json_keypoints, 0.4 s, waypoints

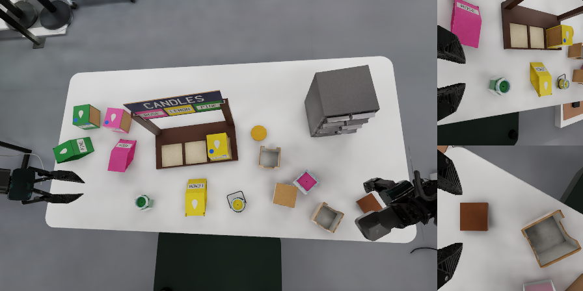R 340 -517 69, 1 0 -100, 85 52 1, 68. L 348 317 157, 2 -64 -77, -100 -4 0, 30. Camera 305 -201 861, 24 16 -96, 4 -99 -15
{"right": {"points": [339.8, -517.8, 189.3, 303.0, -540.2, 69.0, 377.9, -494.7, 69.6]}, "left": {"points": [345.0, 394.3, 249.2, 323.1, 316.2, 157.4, 372.6, 318.1, 157.3]}}

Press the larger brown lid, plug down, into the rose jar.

{"right": {"points": [337.5, -518.6, 187.4, 299.2, -541.4, 67.7, 374.4, -496.0, 67.2]}, "left": {"points": [344.7, 394.9, 248.5, 322.4, 316.8, 156.7, 372.3, 318.8, 156.6]}}
